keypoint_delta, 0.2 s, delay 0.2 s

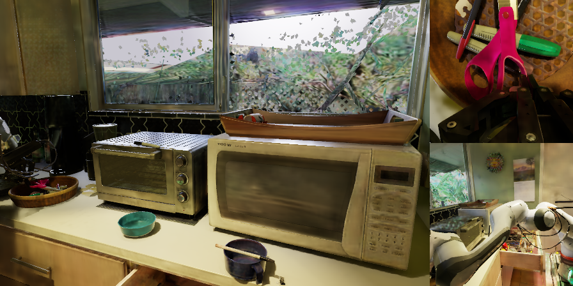R -784 373 1083, 19 94 29, -49 35 -80, 4. Camera 438, 0 19 98, 100 1 0

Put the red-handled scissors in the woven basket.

R493519509501498500505496508
